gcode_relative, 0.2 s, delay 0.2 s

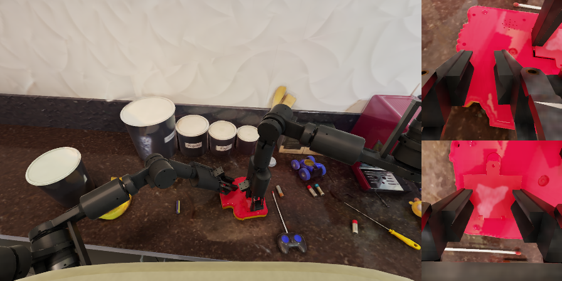R 498 -148 47, 0 0 -100, 99 16 0, 41. L 574 -83 48, 24 -72 -65, -95 -31 0, 22. Base. Camera 115 1 710, 73 0 -68, 0 -100 0

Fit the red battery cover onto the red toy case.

T1 G91 G1 X0.7 Y-1.3 Z-2.7 A0.1 B0.0 C-0.3 S36.7
T2 G91 G1 X0.0 Y0.0 Z0.0 A0.0 B0.0 C0.0 S21.0
